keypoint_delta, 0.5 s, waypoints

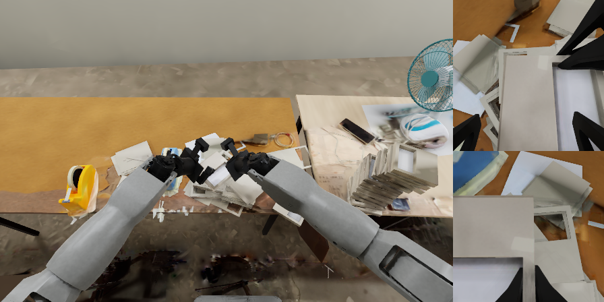R 10 744 438, -45 75 48, 73 0 68, 10. L -82 715 422, 52 70 49, 68 1 -73, 84. Base. Head 0 56. Camera 887, 0 83 56, 100 0 0

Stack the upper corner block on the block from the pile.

R500500500507500507493500493 L512526517503500497496501503
